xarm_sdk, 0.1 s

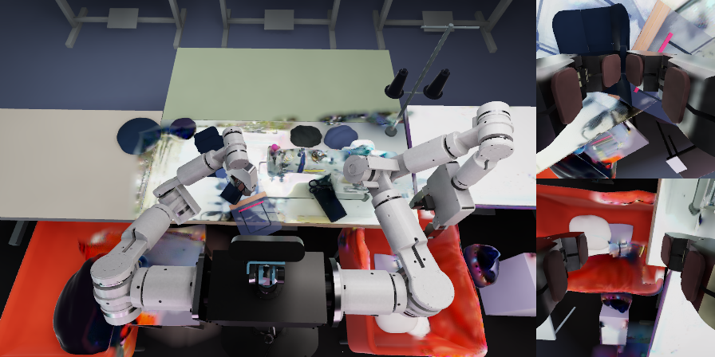R 258 -518 331, -3 -1 -100, 100 2 -3, 101. L 482 123 79, 1 0 -100, -62 -79 0, 16. Camera -129 -10 1393, 46 2 -89, 2 -100 -1
right.set_servo_cartesian([258.0, -518.2, 331.2, -178.3, 0.7, 91.3])
right.set_gripper_position(850)
left.set_servo_cartesian([482.3, 123.1, 79.0, -179.9, -0.6, -38.1])
left.set_gripper_position(136)

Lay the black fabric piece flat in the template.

right.set_servo_cartesian([257.9, -518.3, 331.0, -178.3, 0.7, 91.4])
left.set_servo_cartesian([471.3, 115.3, 76.0, -179.9, -0.6, -41.5])
